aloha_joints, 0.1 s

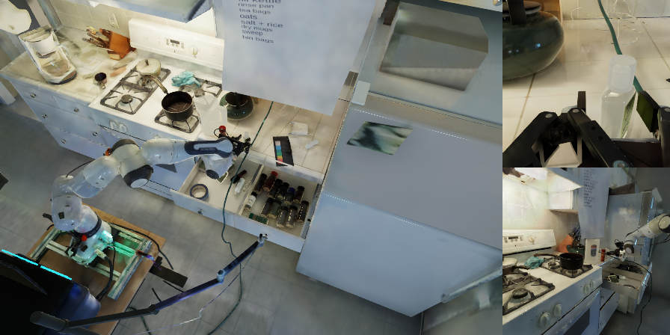R joints -47 55 13 -73 115 146 41, 756 -486 247, 97 -8 -24, -8 -100 0, 54. Camera -294 -975 1638, 52 22 -82, 39 -92 0
[-0.815, 0.962, 0.224, -1.279, 2.007, 2.552, 0.715, 0.61]

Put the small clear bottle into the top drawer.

[-0.798, 1.002, 0.217, -1.221, 1.999, 2.575, 0.729, 0.14]
